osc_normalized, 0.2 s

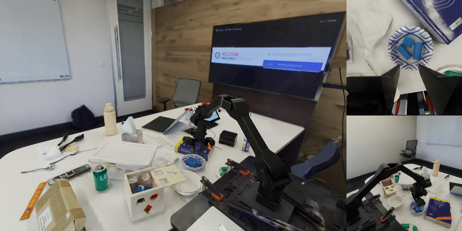R 433 -142 112, 5 12 -99, -47 -87 -13, 40. Camera -87 566 659, 67 -65 -35, -68 -73 4

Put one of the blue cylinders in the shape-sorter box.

[0.002, -0.146, -0.120, 0.020, 0.012, -0.027, 0.08]
